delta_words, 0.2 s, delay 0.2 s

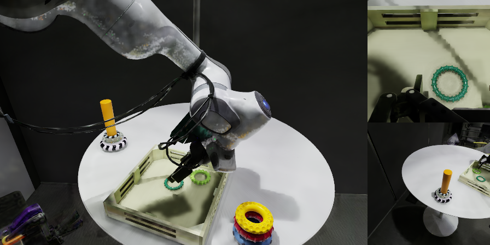R -25 485 574, -59 77 25, 39 0 92, 88. Camera 548, 0 48 88, 100 0 0

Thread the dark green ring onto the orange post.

R left 5 down 17 away 3 tipaway 0 open 1
